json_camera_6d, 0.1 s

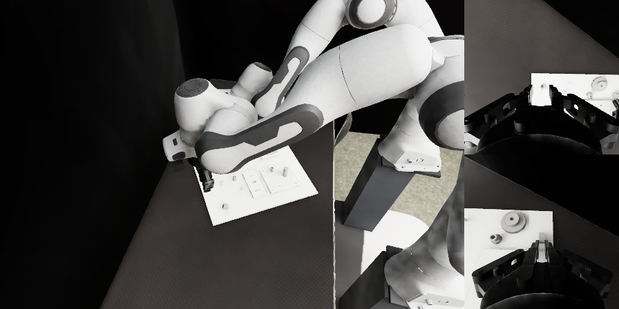R -73 -77 1192, -54 68 49, -36 -71 60, 11. L -78 79 866, 1 66 75, -34 -70 63, 32. Camera 890, 0 -66 -75
{"right": {"position": [-0.073, -0.077, 1.192], "rotation": [-0.761, -0.152, -0.631, -0.358, -0.713, 0.603], "gripper": 0.011}, "left": {"position": [-0.078, 0.079, 0.866], "rotation": [-0.941, 0.260, -0.216, -0.338, -0.701, 0.628], "gripper": 0.032}}

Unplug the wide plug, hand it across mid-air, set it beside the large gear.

{"right": {"position": [-0.074, -0.073, 1.195], "rotation": [-0.765, -0.152, -0.626, -0.358, -0.708, 0.609], "gripper": 0.000}, "left": {"position": [-0.078, 0.079, 0.866], "rotation": [-0.941, 0.260, -0.216, -0.338, -0.701, 0.628], "gripper": 0.032}}
